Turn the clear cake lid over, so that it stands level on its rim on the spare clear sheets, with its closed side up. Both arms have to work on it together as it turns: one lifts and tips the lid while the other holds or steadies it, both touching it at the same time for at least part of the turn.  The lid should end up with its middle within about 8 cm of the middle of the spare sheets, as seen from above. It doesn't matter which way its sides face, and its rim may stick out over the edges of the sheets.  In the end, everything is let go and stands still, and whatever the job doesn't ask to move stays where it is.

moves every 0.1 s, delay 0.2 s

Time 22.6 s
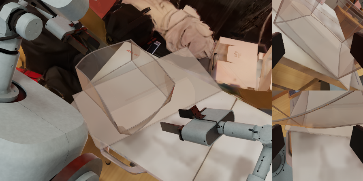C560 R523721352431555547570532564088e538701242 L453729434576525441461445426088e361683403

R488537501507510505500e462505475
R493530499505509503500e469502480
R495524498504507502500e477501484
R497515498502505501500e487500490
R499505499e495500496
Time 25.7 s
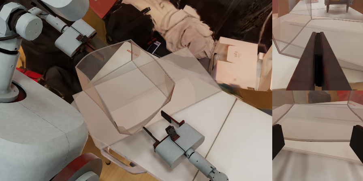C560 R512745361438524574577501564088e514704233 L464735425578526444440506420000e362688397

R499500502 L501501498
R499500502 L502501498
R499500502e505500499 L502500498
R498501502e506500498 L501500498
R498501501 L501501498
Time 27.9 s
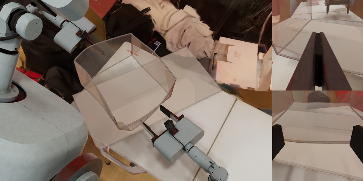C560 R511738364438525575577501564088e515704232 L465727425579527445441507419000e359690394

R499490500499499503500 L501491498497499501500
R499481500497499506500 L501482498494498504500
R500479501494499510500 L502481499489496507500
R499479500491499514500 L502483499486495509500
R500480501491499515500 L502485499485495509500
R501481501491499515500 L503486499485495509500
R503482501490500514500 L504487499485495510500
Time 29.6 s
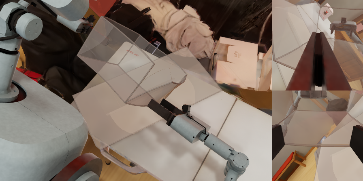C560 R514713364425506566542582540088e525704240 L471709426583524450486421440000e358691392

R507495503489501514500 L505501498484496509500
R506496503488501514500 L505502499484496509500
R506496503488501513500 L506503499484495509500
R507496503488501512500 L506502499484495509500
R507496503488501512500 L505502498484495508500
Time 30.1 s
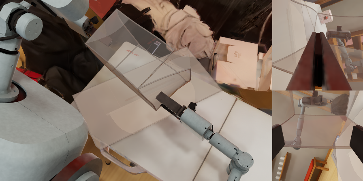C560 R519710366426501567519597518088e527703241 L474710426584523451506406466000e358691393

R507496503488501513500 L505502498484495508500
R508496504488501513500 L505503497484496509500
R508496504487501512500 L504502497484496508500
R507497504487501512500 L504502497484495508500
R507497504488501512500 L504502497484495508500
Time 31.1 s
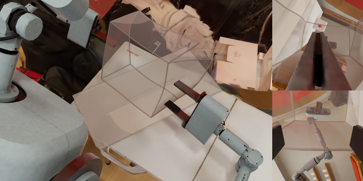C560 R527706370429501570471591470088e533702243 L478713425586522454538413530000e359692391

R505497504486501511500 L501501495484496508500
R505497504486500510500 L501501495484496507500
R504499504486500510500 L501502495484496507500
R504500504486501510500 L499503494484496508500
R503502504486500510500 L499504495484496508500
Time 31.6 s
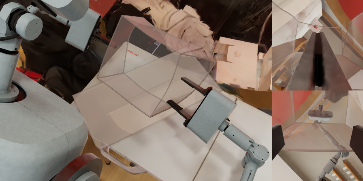C560 R530705372429505571453571448088e538701244 L478714424587521455546433559000e358693389

R502503504485500510500 L499506494484496507500
R503505504485500510500 L498507494484496507500
R503507504486499510500 L498508494484496507500
R502509505485499510500 L498510494484496507500
R502511505485500509500 L498511494484496507500
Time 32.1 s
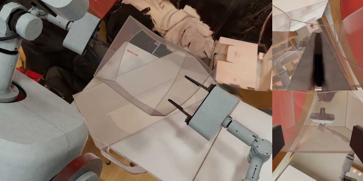C560 R532708374428511569441543431088e543699246 L477717422588520457547462579000e356695386

R502511504487500508500 L499511495486497506500
R502510503489499507500 L499509496488497505500
R502509503490499506500 L499508496490497504500
R500505502494500503500 L500505496494499502500
R500504501496500502500 L500504497495500502500
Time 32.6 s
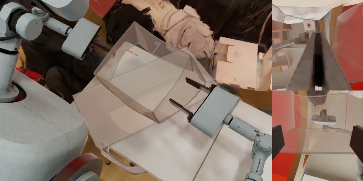C560 R534714376425516565437516424088e548697249 L476723420589519459544488589000e355696384

R500506501495499503500 L500506497495499502500
R500507502495499503500 L500506497495499502500
R500506502496500503500e499499506 L500506497495499502500
R500505502496500503500e498500505 L501505498496499501500
R500505502496500502500 L501504497496500501500
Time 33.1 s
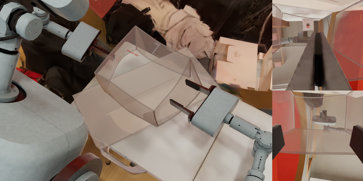C560 R534717376424518563437507422088e550696252 L475726420589519459542498591000e355696383

R500502501 L501502498
R499502500 L500502499
R499503501 L500503498
R500503501499500501500 L501503498499500500500
R500503500 L501503498
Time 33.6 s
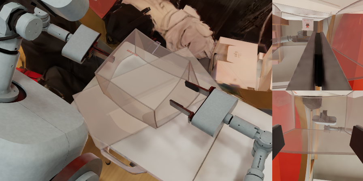C560 R534719376424519562437503422088e550696253 L475728419589519459542503591000e355696383

R499503500 L501502498
R499502501 L501501498499500500500
R499502501 L501502498
R500502501499500501500 L501502498
R500502501 L501502499
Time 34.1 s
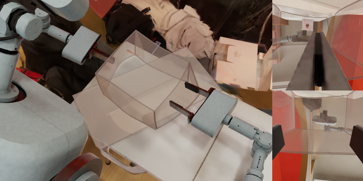C560 R534721376424519562437502422088e550696253 L475730419589518459541504591000e356696382

R499502501 L501502498
R499502500 L500501498
R499501500 L500501499499500500500
R499501501 L501502498
R500502501499500501500 L501502498
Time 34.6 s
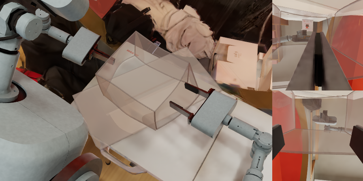C560 R534722377424519562437501422088e550696254 L475731419589518459541505591000e356696382

R500502500 L501502498
R499502501 L501502498499500500500
hold
hold
hold
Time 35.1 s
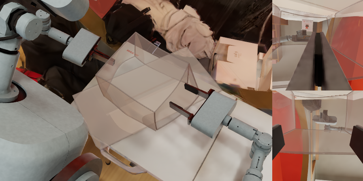C560 R534723377424519562437500422088e551696254 L475732419589518459541506591000e356696382

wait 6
R500501500 L500501499
R500503500 L500502499
R502503499 L499502500
R503502498 L497502501
R505499496 L495500502
R507497495 L493497505
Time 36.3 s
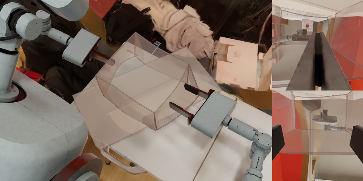C560 R534724376423518562437499422088e551696254 L475733418589517458541506591000e356696383

R509492494 L491491507500500500540
R511486493 L489486508500500501540
R514481490 L486481509500500500540
R517477489 L484477511501500500540
R516476489 L484476511501500500537
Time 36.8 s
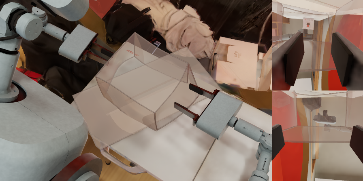C560 R540717373423518562437500422088e554695252 L470726422589517457542506590051e353695384

R515474490 L485474510500500500518
R513476492 L488477509
R510478493 L491478507
R506484496 L494484504
R504490498 L496489503
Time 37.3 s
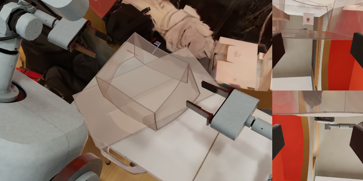C560 R547705368423518562437500422088e558693248 L463713427589517458542506591088e347694387

R502495499 L498495501
hold
hold
hold
hold
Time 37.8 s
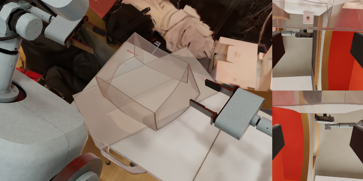C560 R548702368423518562437500422088e560693247 L462711427589517458542506591088e345693388

hold
hold
hold
hold
hold
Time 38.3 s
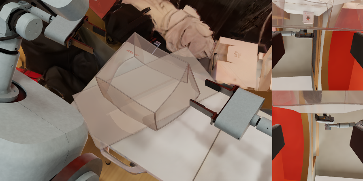C560 R548702368423518562437500422088e560693247 L462711427589517458542506591088e345693388

hold
hold
hold
hold
hold
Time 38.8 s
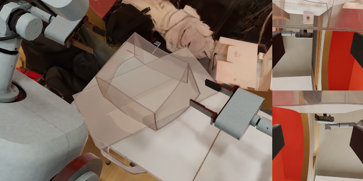C560 R548702368423518562437500422088e560693247 L462711427589517458542506591088e345693387

done
